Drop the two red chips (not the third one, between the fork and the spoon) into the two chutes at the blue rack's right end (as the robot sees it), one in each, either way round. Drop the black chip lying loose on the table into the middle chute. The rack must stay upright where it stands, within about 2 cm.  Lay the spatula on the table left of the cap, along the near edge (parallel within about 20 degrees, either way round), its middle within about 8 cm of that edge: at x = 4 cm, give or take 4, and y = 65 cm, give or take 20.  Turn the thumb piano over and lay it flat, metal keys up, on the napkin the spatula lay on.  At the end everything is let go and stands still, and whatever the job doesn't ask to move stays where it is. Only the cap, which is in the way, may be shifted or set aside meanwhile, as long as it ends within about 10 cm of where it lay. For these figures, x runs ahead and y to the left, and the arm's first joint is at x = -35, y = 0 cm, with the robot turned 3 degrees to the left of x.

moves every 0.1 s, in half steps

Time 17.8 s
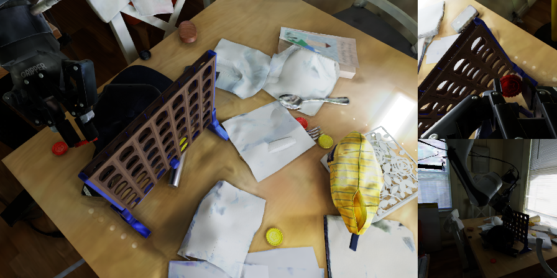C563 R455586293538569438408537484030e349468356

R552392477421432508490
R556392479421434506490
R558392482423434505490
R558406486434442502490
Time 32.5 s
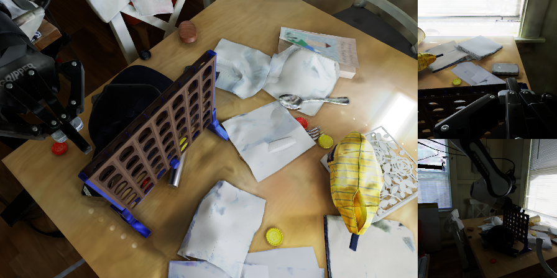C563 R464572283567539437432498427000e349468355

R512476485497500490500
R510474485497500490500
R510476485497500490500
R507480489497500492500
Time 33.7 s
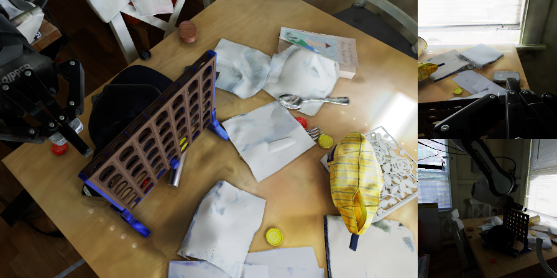C563 R465569281569535437432500427000e349468355

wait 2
R478500518502504502500
R460500534504506504500
R439528544517522514500
R425552547528538523500
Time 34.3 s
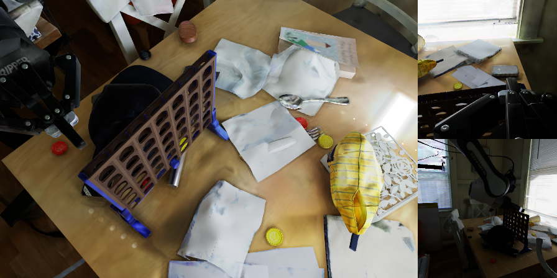C563 R461571284564540434427502431000e346467356

R419574548539546530500
R421586551547544535500
R425592551553542535500
R427592549555540533500
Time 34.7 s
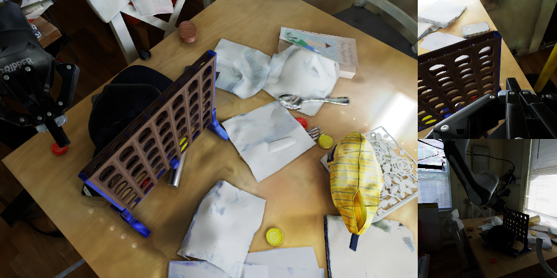C563 R449583290538563432411504454000e345466357

R431592552559536532514
R433594552562534528510
R439592550562530524523
R443588547560528520514
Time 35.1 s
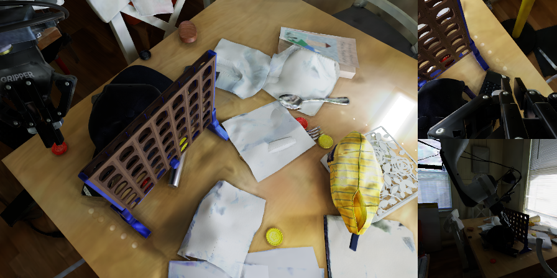C563 R438596297513585449403500476016e346467356

R446586543559526516529
R448584541559524512520
R444586543564526508524
R442588543566526506518
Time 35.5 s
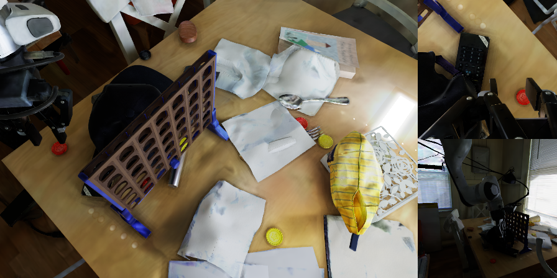C563 R428609304500597477400498492044e350468355

R437590544568528501509
R433592548569530497500
R444592541559524494500
R457590534549520493500
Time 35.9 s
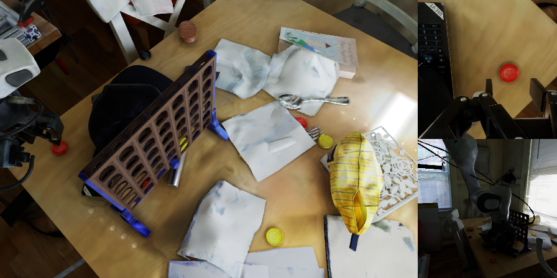C563 R417622311499600509400498509049e354471350

R480574522531510495500
R499560514518504496500
R513536507511500495500
R522520500507498493500
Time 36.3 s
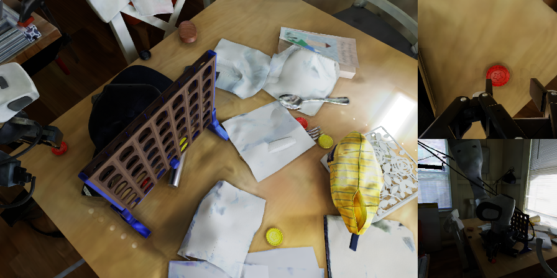C563 R413631314498598519401496513049e359474346

R522510496505498492500
R521504492503500492500
R519504492503500492500
R517504494503500492500
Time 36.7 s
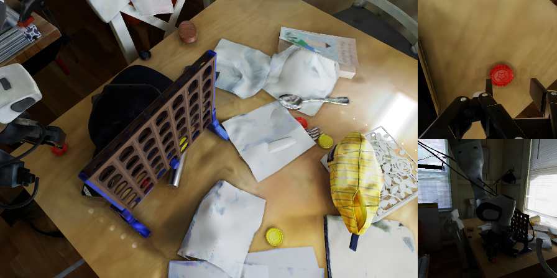C563 R414631314499598520401497513049e360475346

R513504493503498492500
R509504495
R504504496
R502502498
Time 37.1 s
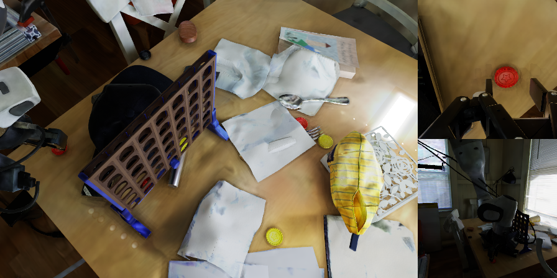C563 R415631313502598521401499512049e360475344

hold
hold
hold
hold
